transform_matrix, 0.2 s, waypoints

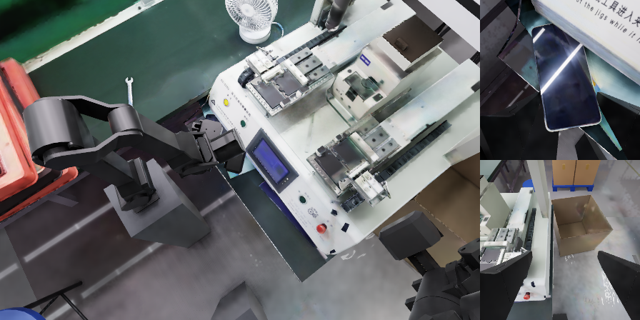R 354 -219 354, 75 -2 -66, -2 -100 0, 86. L 214 230 21, 35 33 -88, 65 -76 -3, 68. Camera 112 -43 797, 18 25 -95, 82 -58 0
right matrix: 0.657 -0.023 0.754 0.354 -0.012 -1.000 -0.020 -0.219 0.754 0.004 -0.657 0.354; gripper: 0.086
left matrix: 0.676 0.650 0.347 0.214 0.562 -0.760 0.327 0.230 0.477 -0.026 -0.879 0.021; gripper: 0.068

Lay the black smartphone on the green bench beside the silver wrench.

right matrix: 0.656 -0.022 0.755 0.354 -0.011 -1.000 -0.019 -0.219 0.755 0.004 -0.656 0.354
left matrix: 0.638 0.707 0.305 0.200 0.625 -0.707 0.330 0.228 0.449 -0.020 -0.893 0.026; gripper: 0.054
